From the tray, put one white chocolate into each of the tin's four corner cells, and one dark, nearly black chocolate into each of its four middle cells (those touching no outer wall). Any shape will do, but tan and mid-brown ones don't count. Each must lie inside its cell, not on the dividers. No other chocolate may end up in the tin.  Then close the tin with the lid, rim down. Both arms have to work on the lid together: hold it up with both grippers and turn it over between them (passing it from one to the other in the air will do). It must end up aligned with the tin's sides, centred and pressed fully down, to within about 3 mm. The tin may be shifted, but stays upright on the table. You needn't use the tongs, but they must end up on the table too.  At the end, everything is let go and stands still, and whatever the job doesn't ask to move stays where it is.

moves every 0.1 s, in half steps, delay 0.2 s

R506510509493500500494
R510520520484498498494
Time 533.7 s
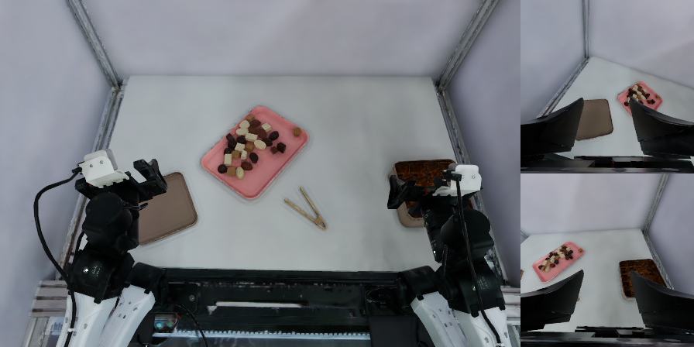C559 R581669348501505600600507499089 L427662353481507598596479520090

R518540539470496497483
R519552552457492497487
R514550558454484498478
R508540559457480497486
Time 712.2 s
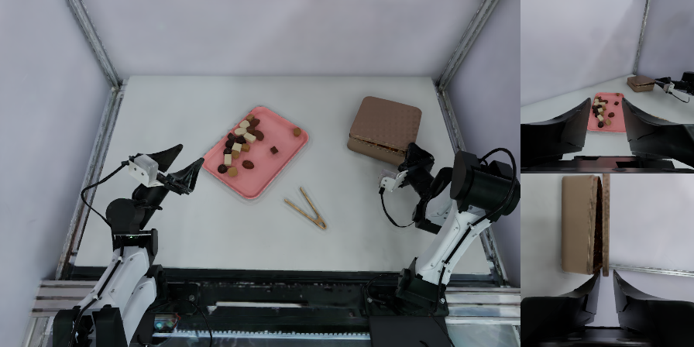C559 R603714396467513593497401513021 L456668366556467576580499440060

R502502474
R501500476503494500500
R501498476503494500500
R501496476503494500500
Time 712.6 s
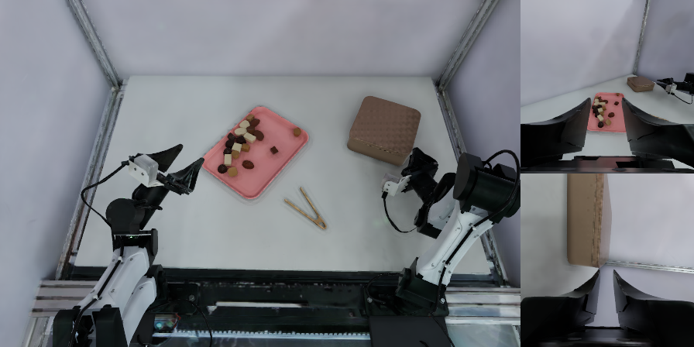C559 R605715393469514594498401514021 L456668366556467576580499440060

R498498476503494500500
R497496480503494500500
R498494483503494500500
R496496489503494500500
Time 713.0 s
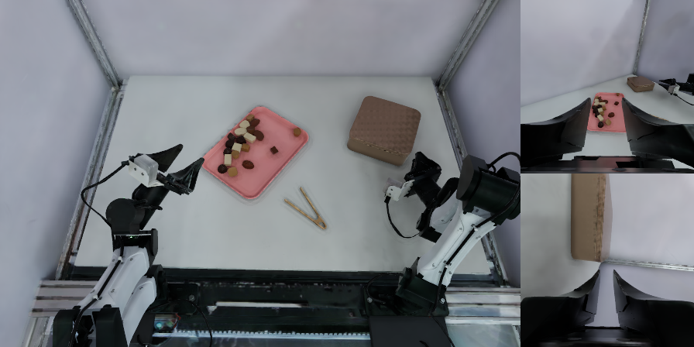C559 R606715389469514594498401514021 L456668366556467576580499440060

R494496491
R492490494497494498495
R494484495491494498495
R494476495484496495490
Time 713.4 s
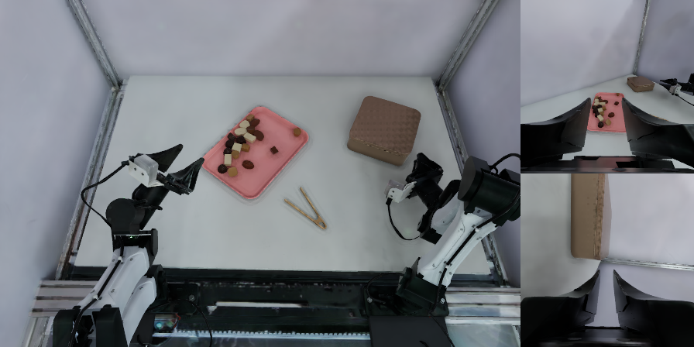C559 R607714388469513594497401513020 L456668366556467576580499440060

R492484494477496497493
R494500495467496500495
R497510498462498501500
R493522512454500501489
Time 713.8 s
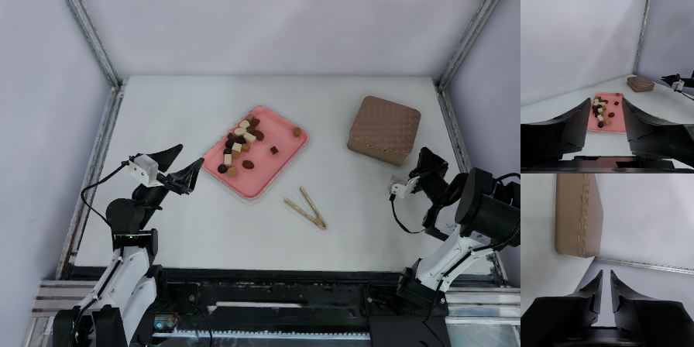C559 R607705388469514594491401512010 L456668366556467576580499440060

R485530526453500499489
R475548546450500500495
R471562558453500499500
R475566563454502498500
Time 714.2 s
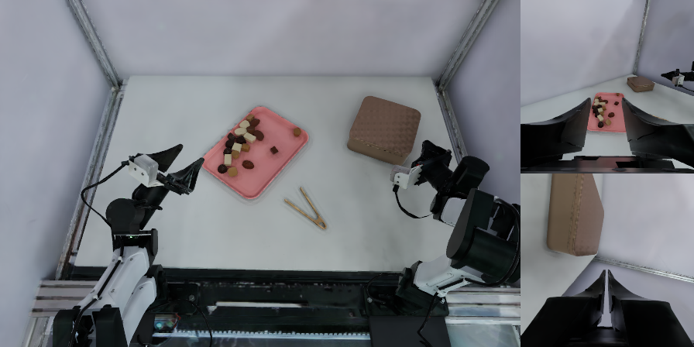C559 R606700392469526592487404523000 L456668366556467576580499440060

R476570567457504497500
R482572557462506497500
R486572545468506496500
R495578524476504499500
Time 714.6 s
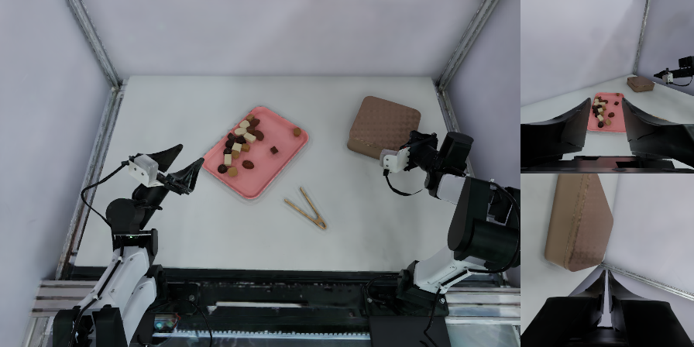C559 R601704403469541586484409537000 L456668366556467576580499440060

R500576510482504501500
R502568504487502500500
R499556504494500501500
R496546505
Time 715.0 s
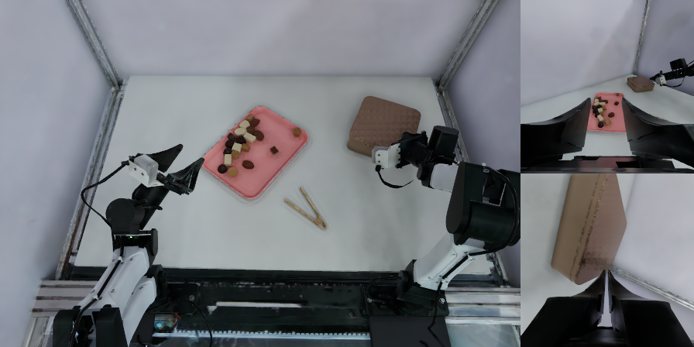C559 R600713406471550582484413547000 L456668366556467576580499440060

R494544501
R494536498
R494528498
R494522501
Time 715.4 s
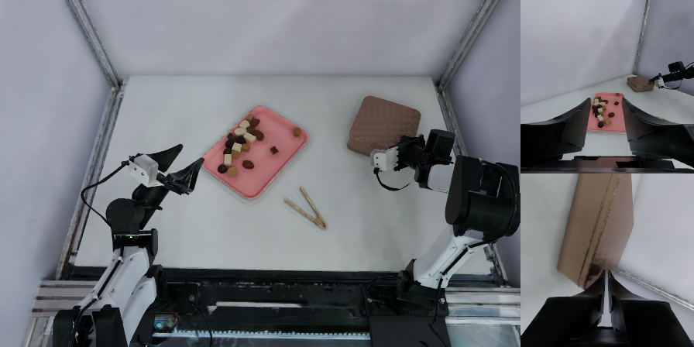C559 R600717407472551582484414548000 L456668366556467576580499440060

R494522498
R494522498
R494516498
R494492498500500500500
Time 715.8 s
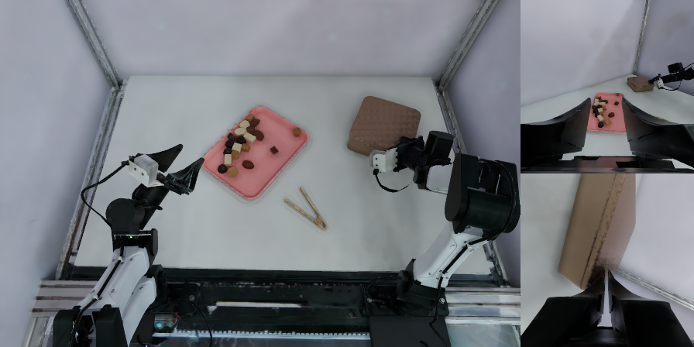C559 R600719407472550582483414547000 L456668366556467576580499440060

R496472499506500499500
R496444499511500498500
R498418499518500496500
R494400475520500497514
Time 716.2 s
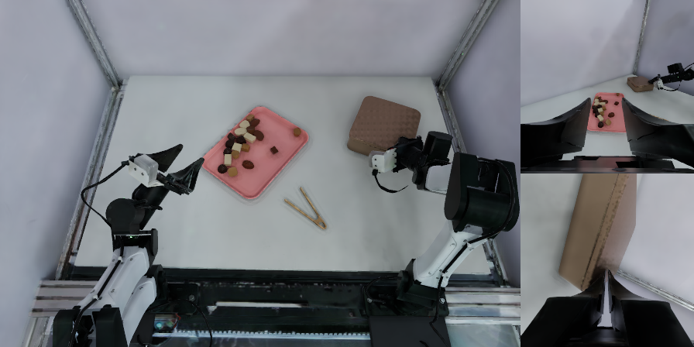C559 R600719407471550582483413547000 L456668366556467576580499440060

R486400449518500499511
R475426413508500503523
R470450397502500507512
R466468392496500509521
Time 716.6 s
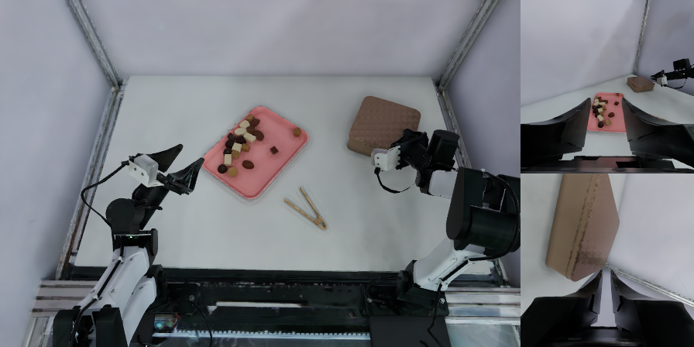C559 R599706403473542586481410538012 L456668366556467576580499440060

R465480393492500511513
R466486402490498513509
R467490407489498514500
R472502421488498513515
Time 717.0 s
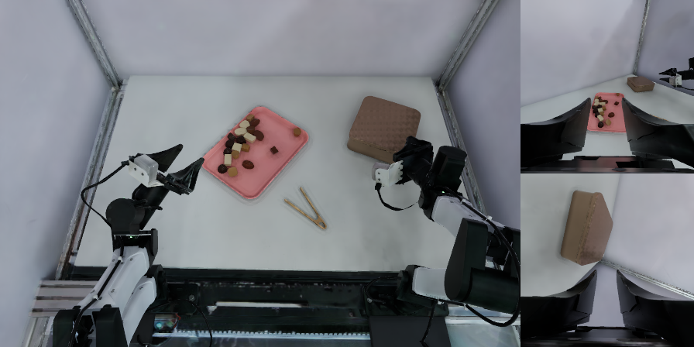C559 R595699388473539588481408535034 L456668366556467576580499440060

R475510433485498514515
R483516457486498512511
R488520473486498512500
R492520484488498509500
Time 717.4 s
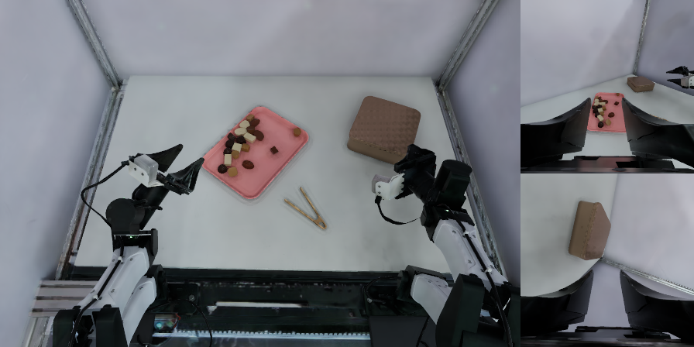C559 R591695377472539588483408535049 L456668366556467576580499440060

R494516488491498508500
R494510491494498508500
R493508492495498506500
R493506492495498506500
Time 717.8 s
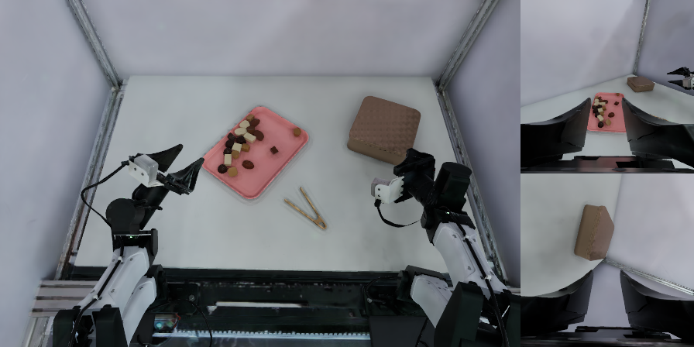C559 R591697376471541586484409538049 L456668366556467576580499440060

R496502495
hold
hold
R502496501
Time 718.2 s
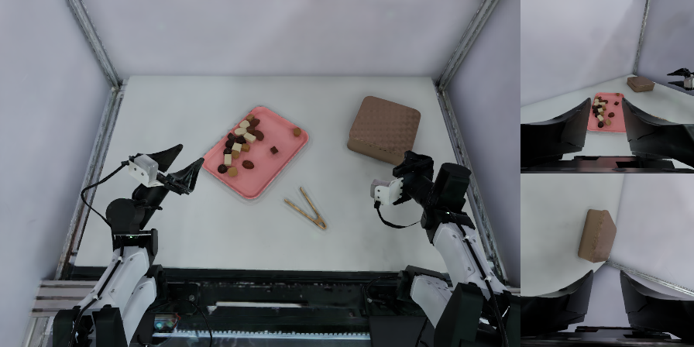C559 R589698375469543585486410540049 L456668366556467576580499440060

R503496502
R503496502
R503496502
R503496502
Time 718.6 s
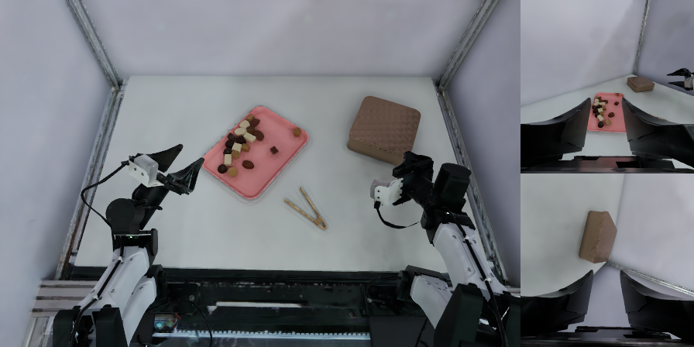C559 R589698374468543585487410541049 L456668366556467576580499440060

R503496502
R503496502
R503496502
R502496501
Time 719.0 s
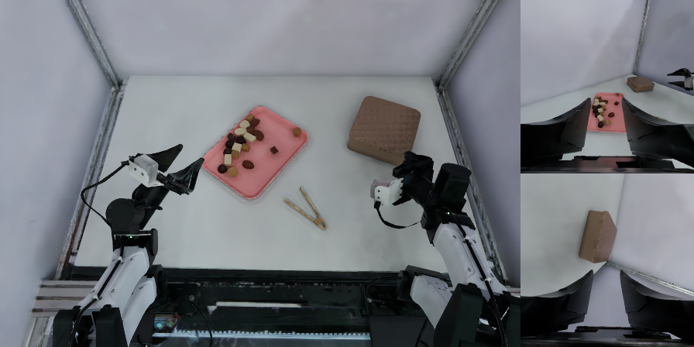C559 R589698374469543585487410541049 L456668366556467576580499440060

R502496501
R500496503
R500496503
R500496503
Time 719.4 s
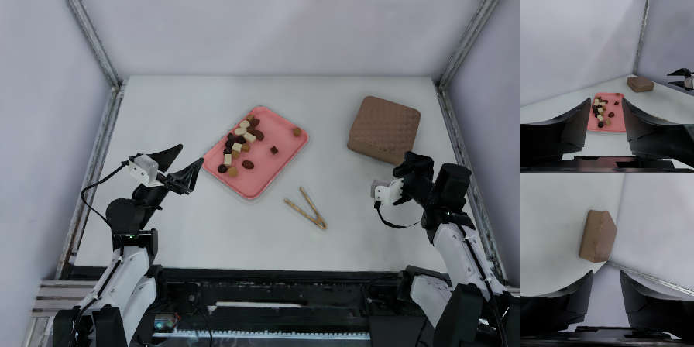C559 R589698374469543585487410541049 L456668366556467576580499440060

R500496503
R500496503
hold
